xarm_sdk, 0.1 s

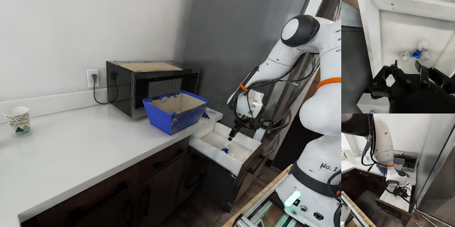R 440 -267 -63, 15 2 -99, -25 97 -2, 64. Camera -27 661 496, 70 -57 -43, -58 -80 13
arm.set_servo_cartesian([439.6, -267.0, -62.6, -178.9, 8.8, -165.3])
arm.set_gripper_position(622)

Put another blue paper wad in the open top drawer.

arm.set_servo_cartesian([455.6, -229.3, 21.7, -179.4, 8.4, -166.3])
arm.set_gripper_position(621)
